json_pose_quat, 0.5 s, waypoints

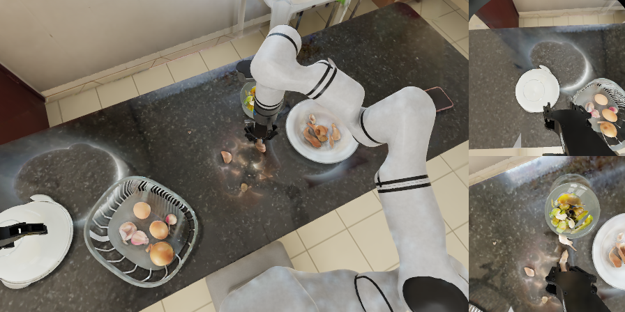R 402 -175 45, -1 -1 -100, -36 -93 1, 19. L 376 403 143, 8 4 -100, -3 -100 -4, 61. Camera 180 11 645, 32 -15 -93, -43 -90 0
{"right": {"position": [0.402, -0.175, 0.045], "rotation": [0.003, 0.983, -0.184, -0.003], "gripper": 0.019}, "left": {"position": [0.376, 0.403, 0.143], "rotation": [0.020, -0.999, 0.016, -0.038], "gripper": 0.061}}

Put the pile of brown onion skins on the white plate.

{"right": {"position": [0.391, -0.291, 0.075], "rotation": [0.003, 0.993, 0.117, 0.001], "gripper": 0.016}, "left": {"position": [0.376, 0.402, 0.144], "rotation": [0.019, -0.999, 0.015, -0.038], "gripper": 0.062}}
